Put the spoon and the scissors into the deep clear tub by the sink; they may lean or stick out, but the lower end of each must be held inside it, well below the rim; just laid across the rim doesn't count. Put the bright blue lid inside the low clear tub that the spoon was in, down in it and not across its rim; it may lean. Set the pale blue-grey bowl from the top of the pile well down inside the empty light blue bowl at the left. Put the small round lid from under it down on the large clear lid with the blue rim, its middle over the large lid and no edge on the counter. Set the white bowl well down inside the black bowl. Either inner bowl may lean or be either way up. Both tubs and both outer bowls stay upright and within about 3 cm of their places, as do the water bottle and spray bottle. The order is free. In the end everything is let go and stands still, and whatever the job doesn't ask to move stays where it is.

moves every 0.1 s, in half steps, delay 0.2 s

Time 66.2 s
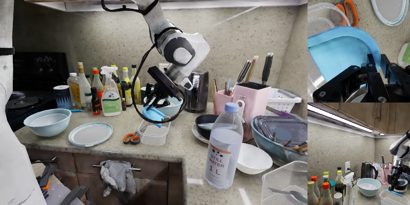C521 R490568414441579517435441549016e460447332

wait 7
R498502496
R498502496
R498502496
hold
hold
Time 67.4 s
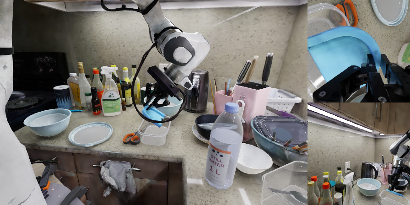C521 R490567414441579517435442549016e460446332

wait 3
R504518502
R508534501
R512554503500498498490
R516568507
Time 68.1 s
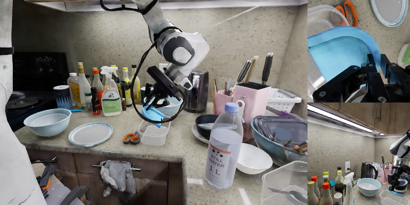C521 R490568413441579517435442549016e460446332

R518568507
R517564509
R517556511502496496490
R519548513502494496490
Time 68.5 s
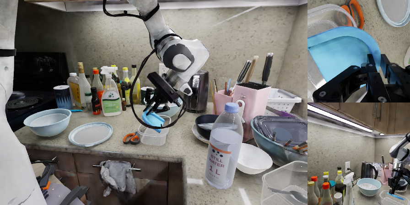C521 R490574412441579516436442550016e462448333

R519540515504494496490
R519534515504496496490
R519534517504496498490
R519534517504496498490
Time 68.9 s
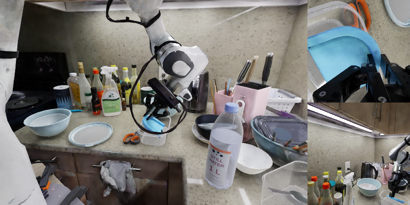C521 R490579412442580515435443551016e464450335

R519536517504496498490
R521534517504496498490
R519528517504496498490
R519522515504496498490
